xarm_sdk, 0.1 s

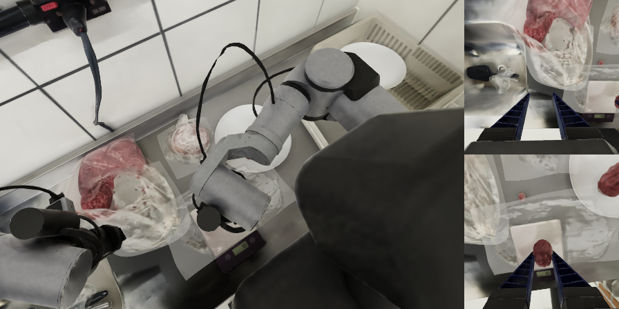R 247 59 77, 20 -3 -98, -15 -99 0, 35. L 310 328 153, 26 0 -97, 0 -100 -1, 51. Camera 111 129 750, 35 -24 -91, -56 -83 0
right.set_servo_cartesian([246.9, 58.7, 76.7, -179.8, -11.7, -8.8])
right.set_gripper_position(285)
left.set_servo_cartesian([310.0, 328.3, 152.7, -179.7, -15.1, -0.1])
left.set_gripper_position(419)

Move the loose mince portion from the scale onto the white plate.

right.set_servo_cartesian([287.1, 20.5, 101.2, -179.8, -11.8, -3.7])
right.set_gripper_position(265)
left.set_servo_cartesian([310.0, 328.2, 152.7, -179.7, -15.1, -0.2])
left.set_gripper_position(430)
